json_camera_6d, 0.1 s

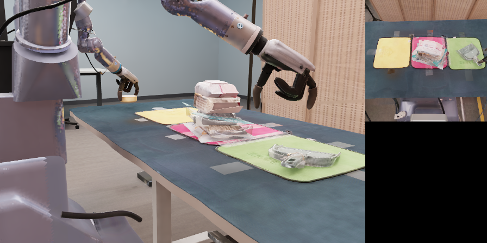R 214 -37 700, 5 67 74, 100 2 -8, 97, tips -44 66 134, -52 153 134, -60 81 103, -62 71 73, -74 69 56. L -252 -109 1497, 7 99 15, 56 -16 82, 77, tips 4 70 138, 16 137 151, 30 78 108, 41 74 87, 54 72 71. Camera 246, 0 -98 -20
{"right": {"position": [0.214, -0.037, 0.700], "rotation": [0.064, -0.739, 0.671, 0.997, 0.015, -0.078], "gripper": 0.097, "thumb": [-0.044, 0.066, 0.134], "index": [-0.052, 0.153, 0.134], "middle": [-0.060, 0.081, 0.103], "ring": [-0.062, 0.071, 0.073], "little": [-0.074, 0.069, 0.056]}, "left": {"position": [-0.252, -0.109, 1.497], "rotation": [-0.829, -0.028, 0.559, 0.555, -0.165, 0.815], "gripper": 0.077, "thumb": [0.004, 0.070, 0.138], "index": [0.016, 0.137, 0.151], "middle": [0.030, 0.078, 0.108], "ring": [0.041, 0.074, 0.087], "little": [0.054, 0.072, 0.071]}}

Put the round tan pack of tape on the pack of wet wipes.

{"right": {"position": [0.217, -0.034, 0.691], "rotation": [0.072, -0.739, 0.670, 0.996, 0.018, -0.087], "gripper": 0.103, "thumb": [-0.043, 0.067, 0.133], "index": [-0.052, 0.152, 0.134], "middle": [-0.059, 0.080, 0.103], "ring": [-0.062, 0.071, 0.073], "little": [-0.074, 0.069, 0.056]}, "left": {"position": [-0.252, -0.110, 1.499], "rotation": [-0.829, -0.031, 0.558, 0.555, -0.168, 0.815], "gripper": 0.030, "thumb": [0.004, 0.070, 0.138], "index": [0.016, 0.137, 0.151], "middle": [0.030, 0.078, 0.108], "ring": [0.041, 0.074, 0.087], "little": [0.054, 0.072, 0.071]}}
